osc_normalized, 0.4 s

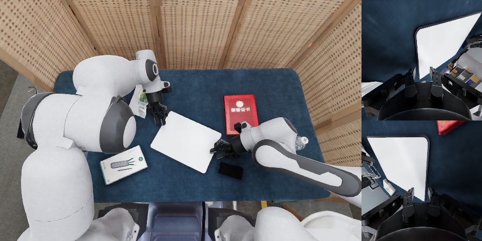R 324 -164 41, -19 65 -74, -33 -75 -57, 39. L 468 113 40, -71 -21 -67, -32 -76 57, 39. Camera 155 -5 857, 37 2 -93, 5 -100 0

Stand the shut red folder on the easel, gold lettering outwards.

[0.293, -0.163, 0.270, -0.190, -0.041, 0.068, 0.16, -0.056, -0.311, 0.204, -0.028, -0.115, 0.177, 0.17]
